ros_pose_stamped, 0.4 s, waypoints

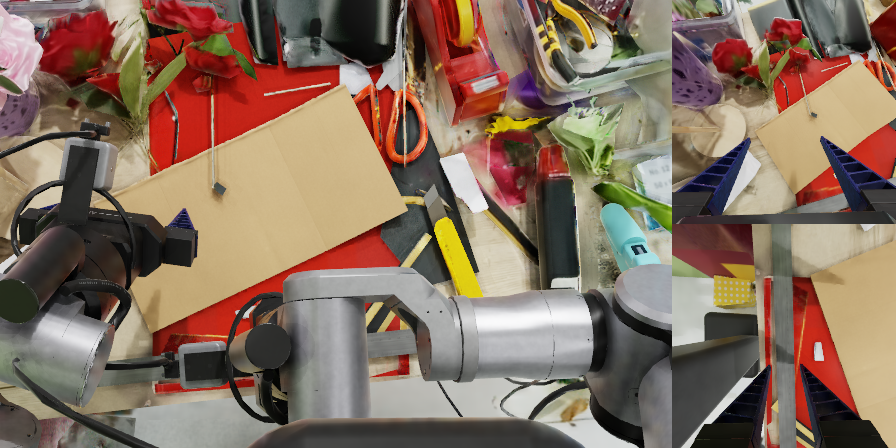R 185 79 28, -3 31 -95, 100 9 0, 43. L 339 213 104, 56 -11 -82, -15 -99 3, 103. Camera 170 4 1009, 16 0 -99, -1 -100 0
right_pose: {position: {x: 0.1852, y: 0.0795, z: 0.0275}, orientation: {x: -0.666, y: -0.730, z: -0.103, w: 0.116}}
right_gripper: {position: 0.0430}
left_pose: {position: {x: 0.3388, y: 0.2130, z: 0.1040}, orientation: {x: 0.953, y: -0.069, z: 0.294, w: 0.035}}
left_gripper: {position: 0.1034}

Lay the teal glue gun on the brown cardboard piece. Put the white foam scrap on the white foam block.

right_pose: {position: {x: 0.2075, y: -0.0005, z: 0.0782}, orientation: {x: -0.782, y: -0.612, z: -0.086, w: 0.087}}
right_gripper: {position: 0.0437}
left_pose: {position: {x: 0.3456, y: 0.1956, z: 0.1036}, orientation: {x: 0.957, y: -0.062, z: 0.279, w: 0.043}}
left_gripper: {position: 0.0988}
